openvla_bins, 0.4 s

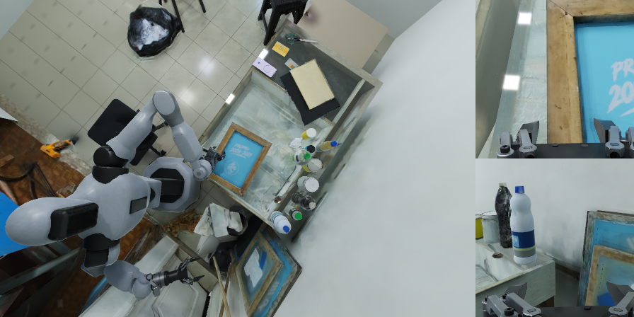R -188 579 998, 95 -17 25, 19 98 -6, 90. L -112 -58 1208, 24 -38 89, 87 49 -3, 63. Camera 1227, 0 -6 -100

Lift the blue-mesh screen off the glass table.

128 128 128 128 128 128 255 128 129 134 128 128 128 180
